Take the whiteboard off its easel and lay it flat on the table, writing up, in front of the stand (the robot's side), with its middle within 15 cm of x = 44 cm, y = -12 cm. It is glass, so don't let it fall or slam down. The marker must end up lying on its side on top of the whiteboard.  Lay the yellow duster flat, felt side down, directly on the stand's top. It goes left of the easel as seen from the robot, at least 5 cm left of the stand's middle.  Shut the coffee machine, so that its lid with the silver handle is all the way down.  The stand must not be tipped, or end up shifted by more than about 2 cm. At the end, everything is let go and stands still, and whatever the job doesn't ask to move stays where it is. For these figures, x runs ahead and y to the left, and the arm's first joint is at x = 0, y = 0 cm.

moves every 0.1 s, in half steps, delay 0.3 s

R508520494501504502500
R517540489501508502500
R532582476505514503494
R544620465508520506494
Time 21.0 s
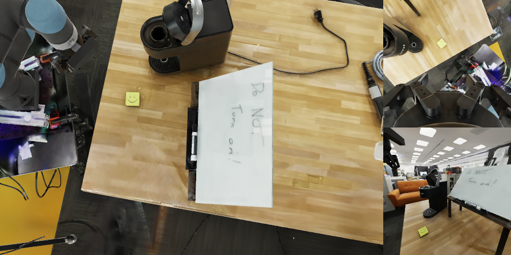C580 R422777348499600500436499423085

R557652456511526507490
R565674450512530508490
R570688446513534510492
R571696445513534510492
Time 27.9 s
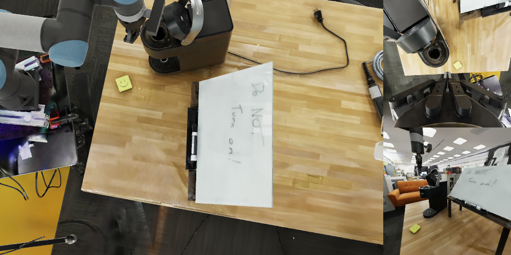C580 R465769368497600505479504402001

R691456574496452493499
R696476567496454493499
R686506557496458493499
R675530551495460494499
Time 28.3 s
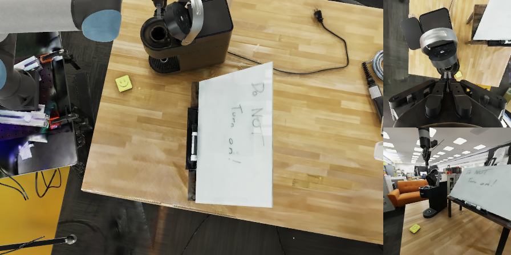C580 R485756379500600503500503400001

R628564536496470495499
R585588525497478497499
R547598515499488498499
R522598507500494500499
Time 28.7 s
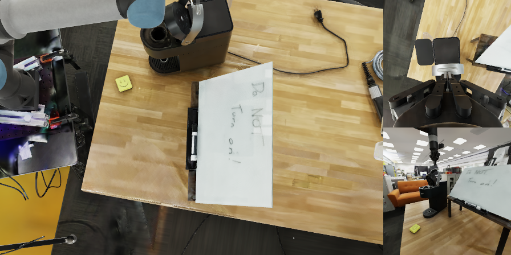C580 R507754386503600502518501402001

R508576503
R503554503
R501532502
R500516503
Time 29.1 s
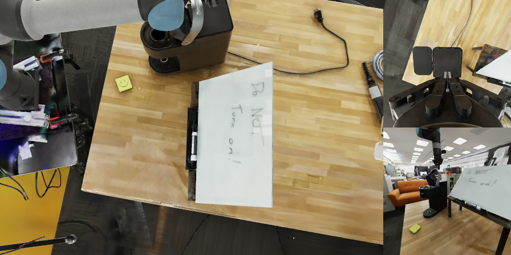C580 R515766388504600502525501403001

R500508503
hold
hold
hold
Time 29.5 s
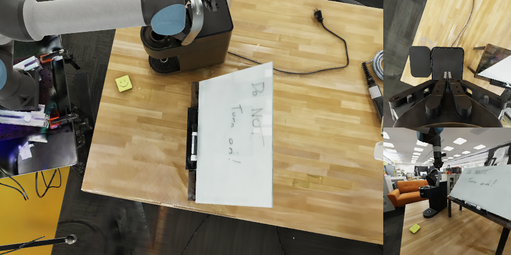C580 R515769388503600502525501403001

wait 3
R482494494500500494499
R465490490502500490499
R435480482506500474499
R408472476509500458499
R386474468513500444499
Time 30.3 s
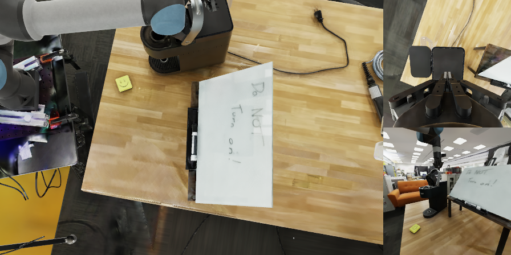C580 R515770388504600502525501403001

R370482464516500436499
R360502462517500430499
R356518460518500429499
R360540462517502428499
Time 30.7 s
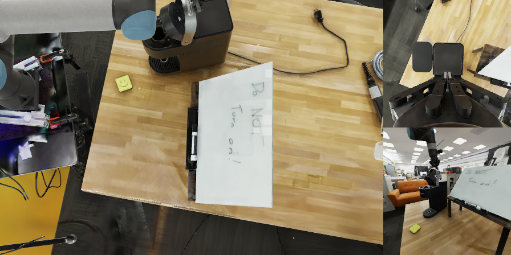C580 R504765386522597506525500403001

R363558462517502428499
R374576466518502429499
R382588469517500430499
R401596474516500436499
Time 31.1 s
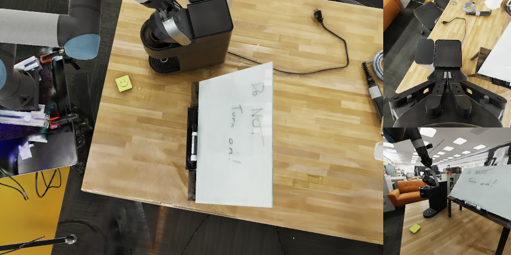C580 R487767382550585513525500403001

R415598478515500443499
R433586483513500450499
R447576487511500457499
R460564490508500467499
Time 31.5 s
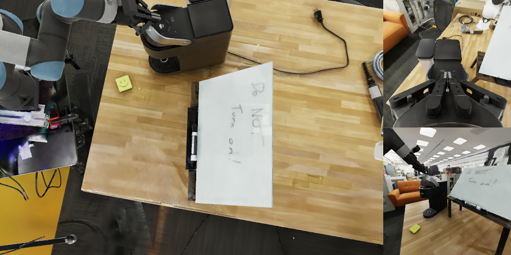C580 R476775378570569518525500403001

R469556492506500474499
R479542494506500482499
R488528495504500489499
R495518497500502494499
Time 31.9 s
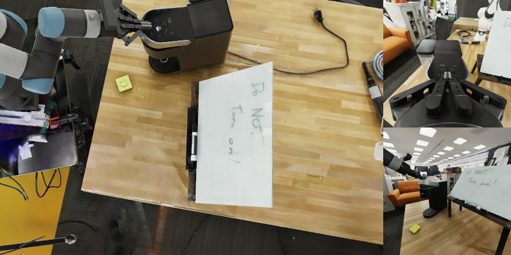C580 R469784377582553521525500403001

R497512497
R500510497
R500508497
R500508497
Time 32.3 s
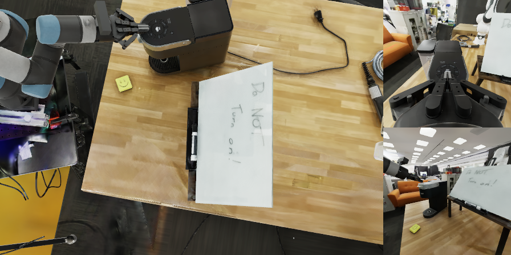C580 R467787377586547522525500403001

R500506500
hold
hold
hold
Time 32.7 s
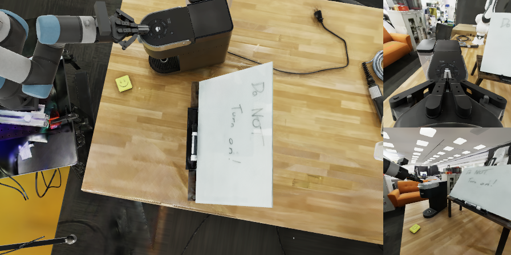C580 R467788376586547521524500403001

hold
hold
R503476495497494503514
R507452489491490505500
R525414471479478510517
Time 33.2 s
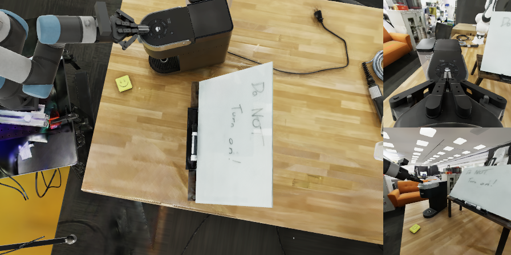C580 R467789376586547521524500403001

R541384452468468514517
R573380422456458519524
R598382396447450521522
R618392376443444525538
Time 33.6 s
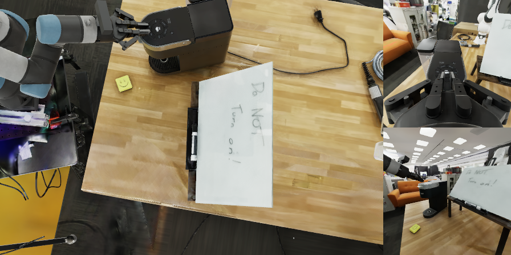C580 R469783375583551523530496405015

R630400363440440525537
R639412355438440526538
R645422350440440528533
R649436345441442526529
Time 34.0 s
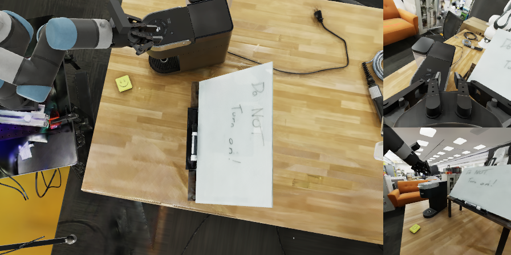C580 R479772364573563526547481414035

R652446342443444525524
R653460341447446524516
R656472338449450523514
R657486335451452523506
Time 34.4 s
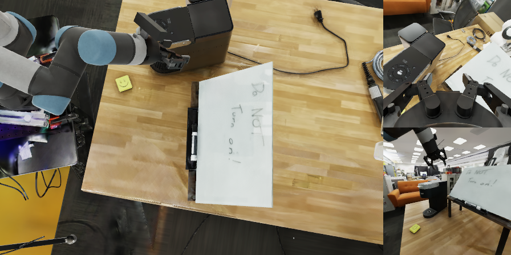C580 R497762347559577525569469435069

R657496335453456522505
R658504334454458520500
R658510334456458519500
R653512338459460519500
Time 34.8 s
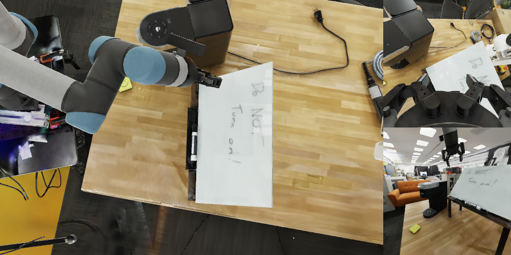C580 R518759326544588517585465462084

R649514342460462518500
R623512367466468516500
R601512390473474512500
R566508426481482508500
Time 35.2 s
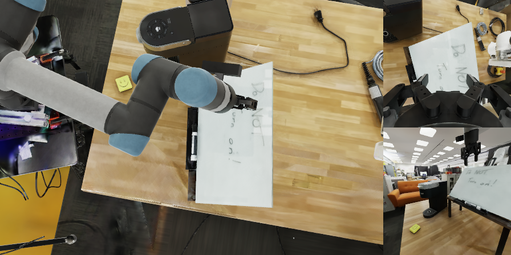C580 R537760307535594507593467483085

R539506453488490505500
R519504473494494502500
R510502484
R504500489
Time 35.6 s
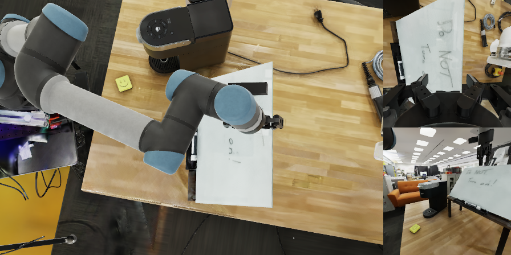C580 R548761295530595501595470496085

R502500493
R500500494
R499500496
hold
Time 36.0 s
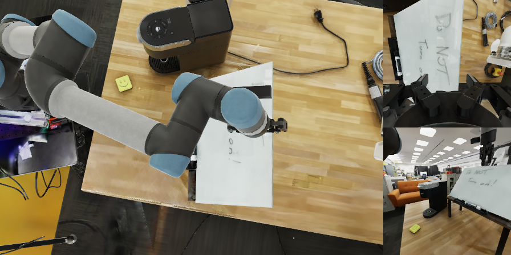C580 R549761293529596500596471498085

hold
hold
hold
hold
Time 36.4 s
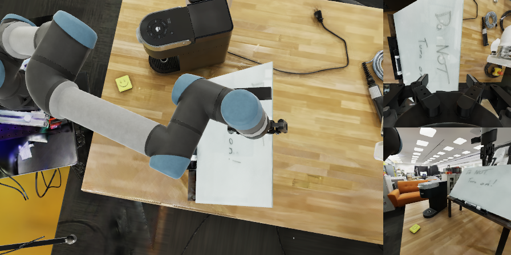C580 R549761293529596500596471498085

hold
R500496503
R500496503
R500494503
R500496503
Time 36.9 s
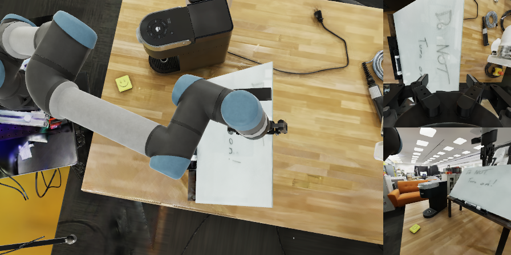C580 R549762292529596500596471498085

hold
hold
hold
hold
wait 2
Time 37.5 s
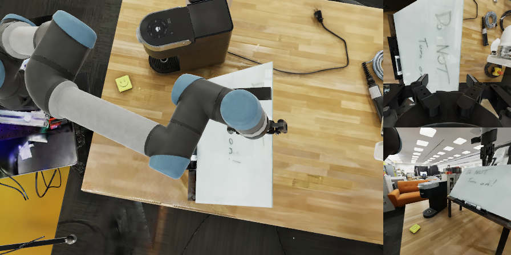C580 R549761293529596500596471498085

R504520499500500503500
R510540499
R514566498500500506500
R520588499499500508500
R520590499501500507500
R519584497501502507500
R513564497
R510546497
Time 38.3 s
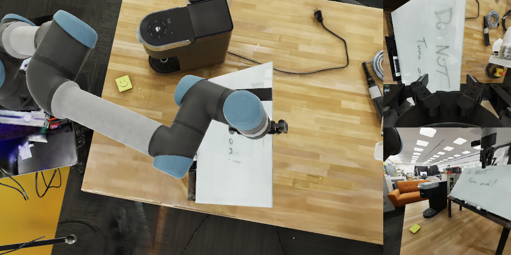C580 R551766293528596500596472498085

R497528497
R485514497
R475502498
R466486497500500506500
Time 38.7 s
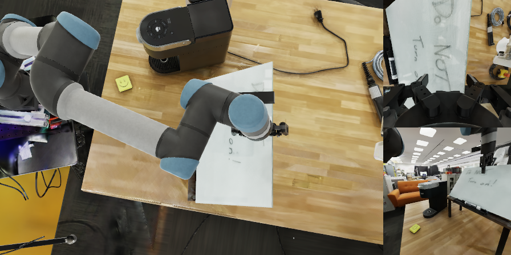C580 R552773293526596500596474497085

R459474498500500506500
R455464496499500508500
R446456496499500511500
R439450497499500514500
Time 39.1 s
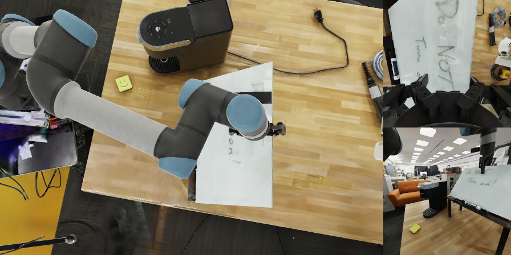C580 R550773293525597500597475497085

R426444497500500518500
R418438496500500518500
R405432497500500521500
R394430499499500524500
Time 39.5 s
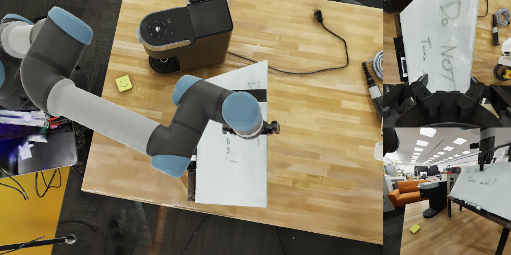C580 R543768294520598500598480498085

R382428498501500526500
R374430497501500526500
R372436498499500524487
R372444498500500521487
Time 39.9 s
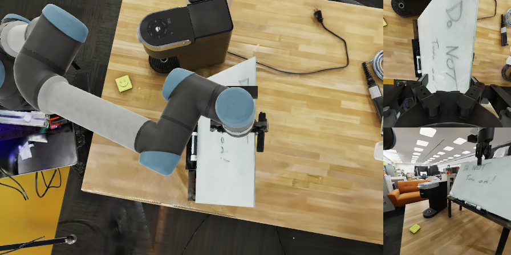C580 R534762294513599500599487498085

R391458498499500517470
R408470497500500513470
R436482496499500508460
R459490495500500506460
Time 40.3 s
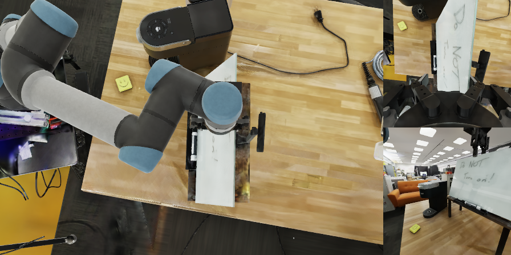C580 R518753294502600500600498498073

R475494495500500503460
R486498496500500503460
R490500495500500503460
R493500495500500503469
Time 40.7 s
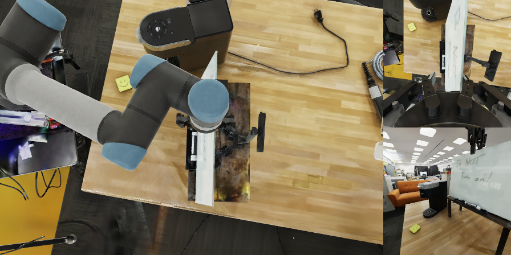C580 R511751294499600500600501498041

R496500495500500500481
R499500496500500500485
hold
R502500499500500500495
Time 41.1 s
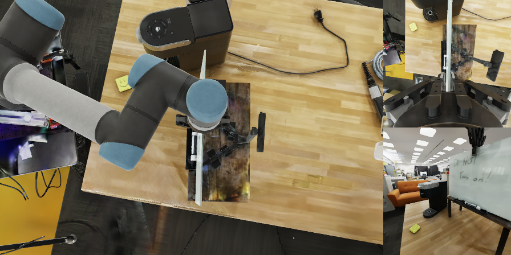C580 R510751294498600500600502498010

R502500499500500500495
hold
R503480500
R503462500
R490438501499506498495
R479420503499512498495
R434432506500532497495
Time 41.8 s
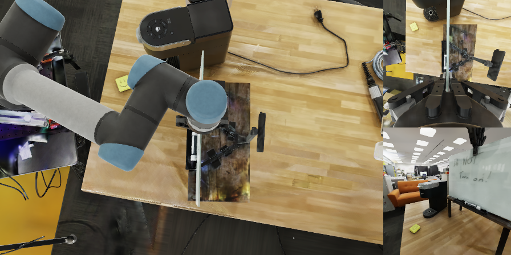C580 R509750294498600501600502498005

R393448510499552496495
R370468514499576496495
R355480515499594496495
R367488516497608497495
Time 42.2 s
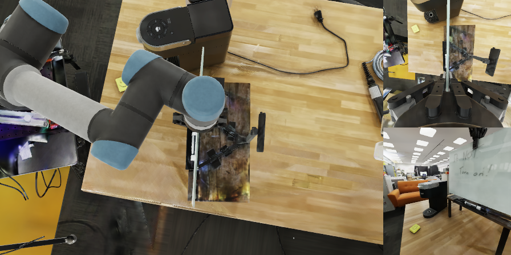C580 R506743294498600500600502493005

R382492516499618498495
R395494516499622498495
R405494515499626498495
R414494513499626498495
